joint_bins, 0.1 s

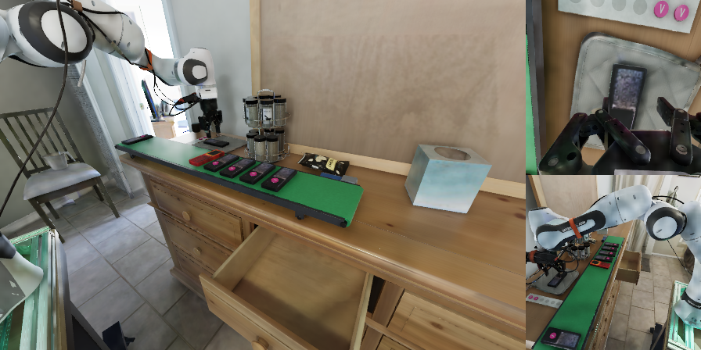R joints 21 46 -2 -68 1 115 87, 720 253 56, 1 2 -100, 93 38 2, 68. Camera 250 -611 335, 59 66 -47, 73 -68 -4

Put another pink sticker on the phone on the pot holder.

129 129 130 130 125 128 117 198
